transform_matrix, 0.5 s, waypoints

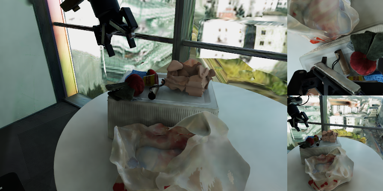R 536 229 310, 7 -42 -90, -19 88 -43, 84. Camera 198 -225 466, 60 65 -47, 73 -68 0
matrix: -0.979 -0.188 0.074 0.536 -0.202 0.883 -0.424 0.229 0.014 -0.431 -0.902 0.310; gripper: 0.084

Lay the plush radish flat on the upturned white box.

matrix: -0.979 -0.189 0.072 0.537 -0.201 0.883 -0.424 0.232 0.016 -0.430 -0.903 0.312; gripper: 0.085
